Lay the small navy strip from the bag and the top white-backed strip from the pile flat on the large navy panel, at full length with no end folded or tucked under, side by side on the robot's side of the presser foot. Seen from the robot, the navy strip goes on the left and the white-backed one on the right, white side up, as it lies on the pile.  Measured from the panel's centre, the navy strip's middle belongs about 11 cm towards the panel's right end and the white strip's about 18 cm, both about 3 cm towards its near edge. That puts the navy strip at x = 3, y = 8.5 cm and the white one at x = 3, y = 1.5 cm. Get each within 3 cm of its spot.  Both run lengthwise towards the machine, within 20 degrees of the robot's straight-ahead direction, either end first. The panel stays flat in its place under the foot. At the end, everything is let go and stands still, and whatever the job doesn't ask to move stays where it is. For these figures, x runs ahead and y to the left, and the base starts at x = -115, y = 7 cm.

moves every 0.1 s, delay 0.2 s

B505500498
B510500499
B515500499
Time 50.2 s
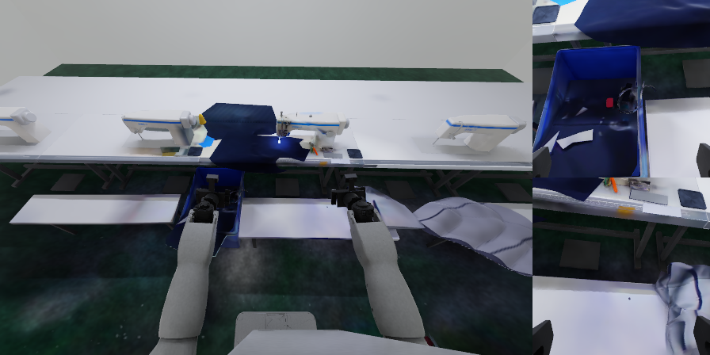C553 R587675367508558581599485500089e580649215 L444675367494558581599513499089e452650215 E500553

B518500500
B519500500
B520500500
B520500500
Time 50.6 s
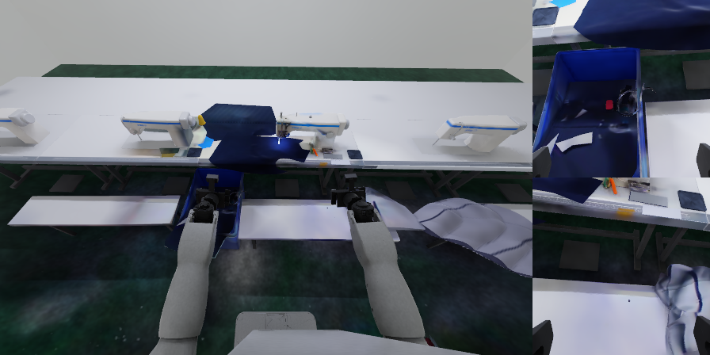C553 R587676367508558581599485500090e579651215 L444677367494558581599513499089e451651215 E500553

B520500500
B520500500
B520500500
B520500500
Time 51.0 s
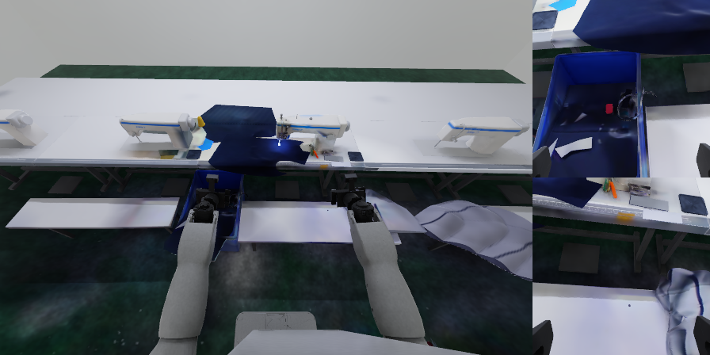C554 R591677365508558581599485501090e585652212 L448678364493558581599513499089e457652211 E500553

B520500500
B520500500
B520500500
B520500500
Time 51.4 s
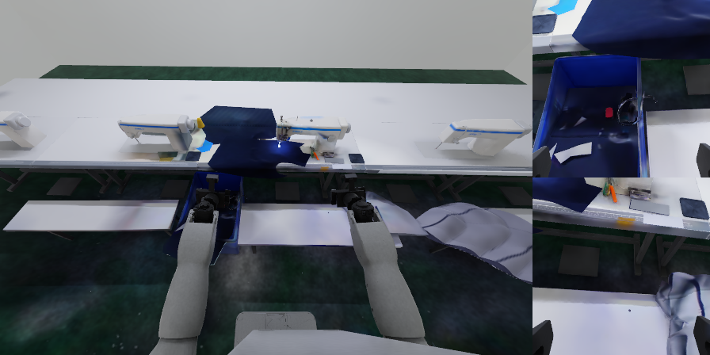C553 R588682368509558581599485500090e580657216 L445683369494558581599513498089e452657216 E500553

B520500500
B519500500
B519500500
B519500500
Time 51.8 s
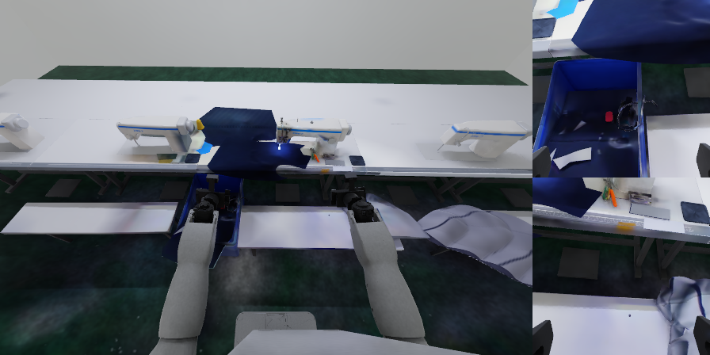C553 R584678358509558581599485500090e576653206 L441679358494558581599513498089e448653206 E500553

B520500500
B520500500
B520500500
B520500500
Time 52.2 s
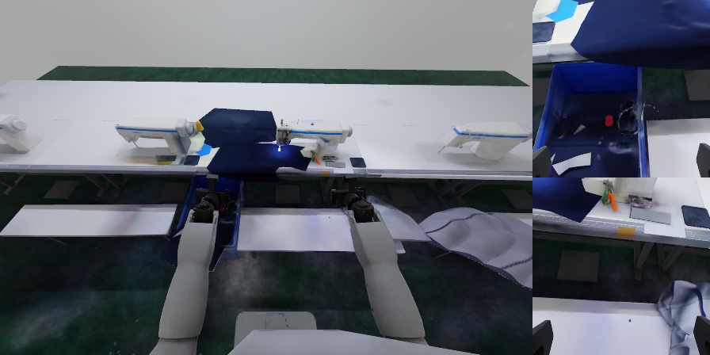C553 R588676366509558581599485500090e580651213 L445677366494558581599513498089e452651214 E500553

B520500500
B520500500
B520500500
B520500500
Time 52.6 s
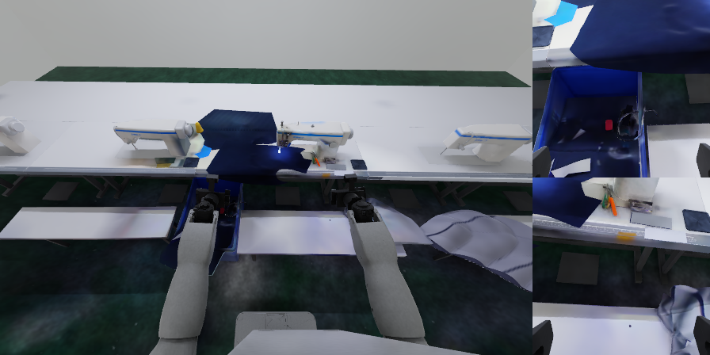C553 R583681361509558581599485500090e575656209 L440681361494558581599513499089e447656209 E500553

B520500500
B520500500
B520500500
B520500500
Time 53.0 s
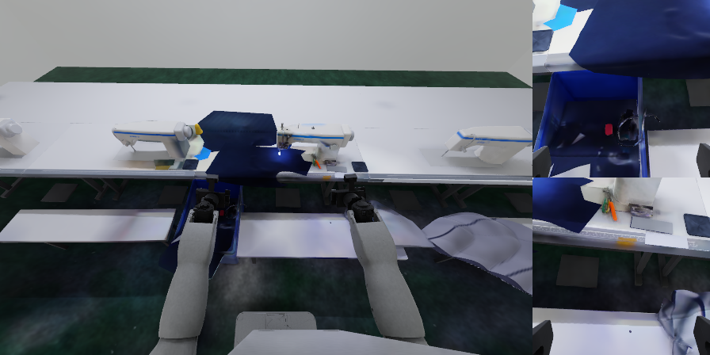C553 R589676367508558581599485501090e582651215 L446677366493558581599513499089e454651214 E500553

B520500499
B520500500
B520500500
B520500500
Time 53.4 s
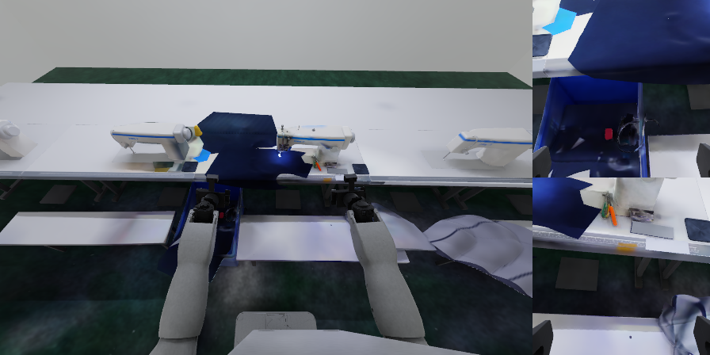C553 R586678365508558581599485500090e579653212 L443679364494558581599513499089e451653212 E500553

B520500500
B520500500
B520500500
B519500500
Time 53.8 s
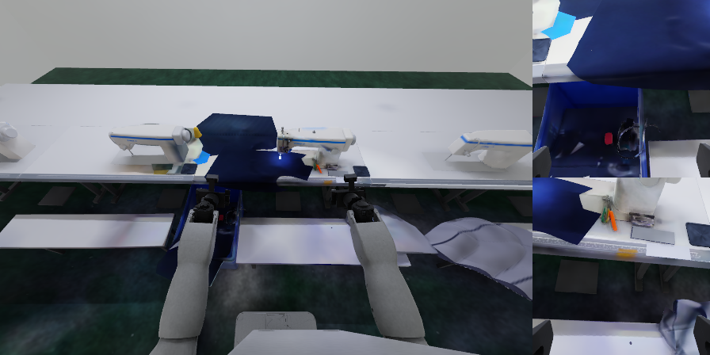C553 R593676363508558581599485501090e586651210 L449677362493558581599513499089e458651210 E500553

B519500500
B519500500
B520500500
B520500500
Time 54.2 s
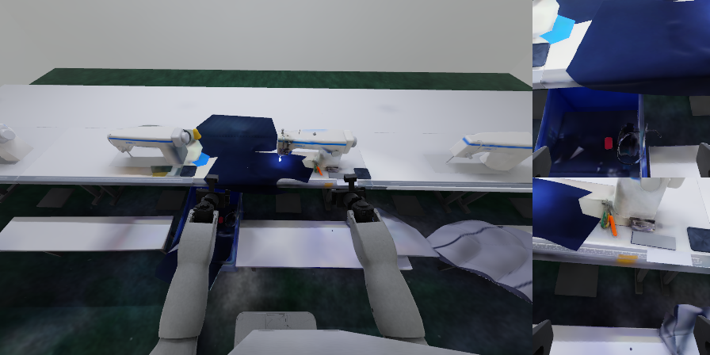C553 R587676367508558581599485501089e580651214 L443677366493558581599513499089e452651213 E500553

B520500500
B520500500
B520500500
B520500500
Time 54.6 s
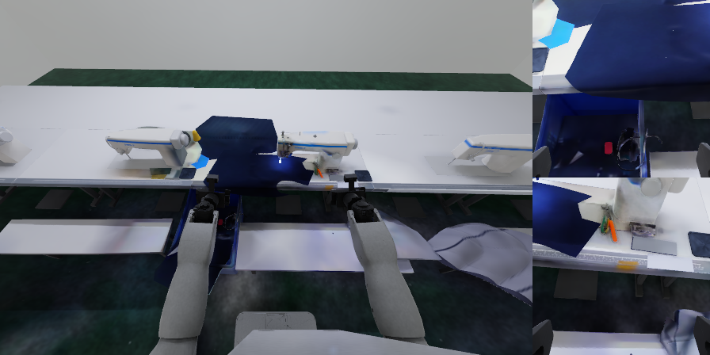C553 R583679361509558581599485499089e574654209 L440680362495558581599513498089e446654210 E500553

B520500500
B520500500
B520500500
B520500500
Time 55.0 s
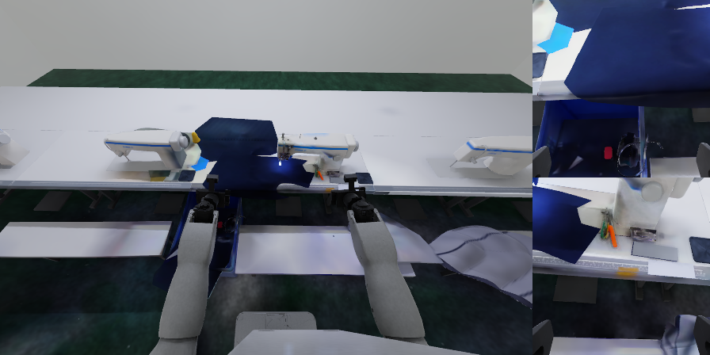C553 R586676368509558581599485500089e578651216 L442677368494558581599513499089e450651215 E500553

B520500500
B520500500
B520500500
B520500500
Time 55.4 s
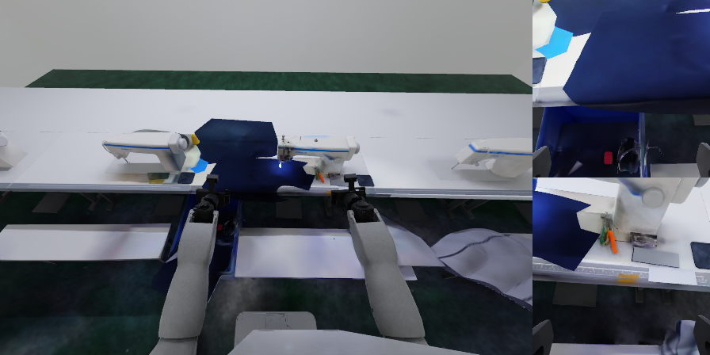C554 R587678366508558581599485501089e580653213 L444679365493558581599513499089e452653212 E500553

B520500500
B520500500
B519500500
B519500500
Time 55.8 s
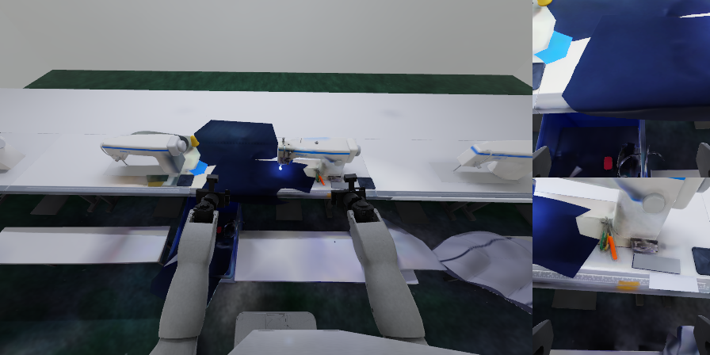C554 R585681366508558581599485500089e578656214 L442682366493558581599513499089e450656213 E500553

B519500500
B520500500
B520500500
B520500500
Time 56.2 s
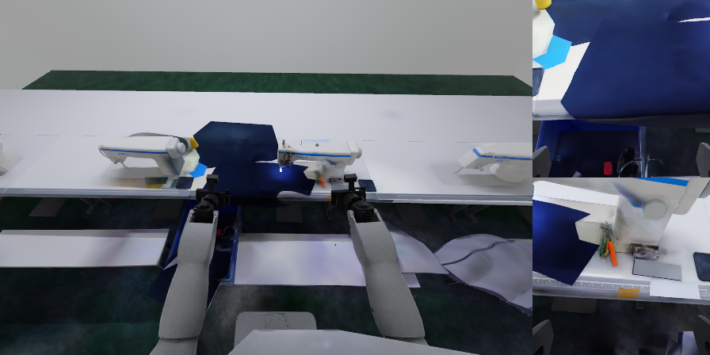C554 R588679364508558581599485500089e580654211 L445679364494558581599513499089e453654211 E500553

B520500500
B520500500
B520500500
B520500500
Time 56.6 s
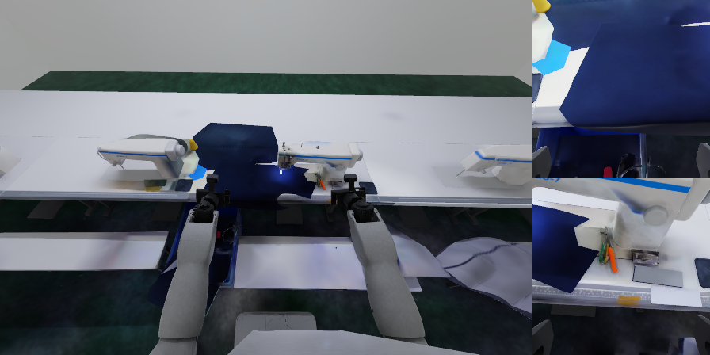C553 R586673367509558581599485499089e577648214 L443674368494558581599513498089e449648215 E500553

B520500500
B520500500
B520500500
B520500500
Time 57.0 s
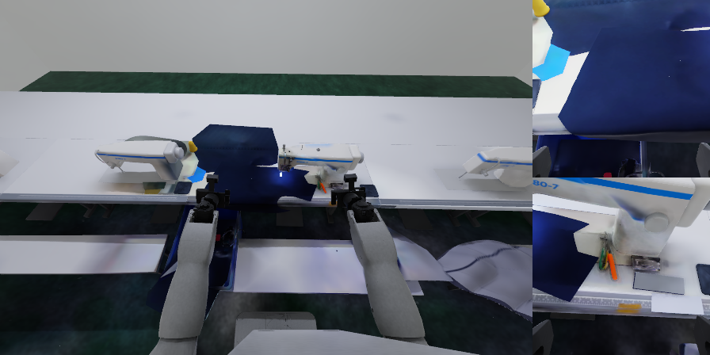C553 R588676366508558581599485501089e581651214 L445676365493558581599513499089e453651213 E500553

B520500500
B520500500
B520500500
B520500500
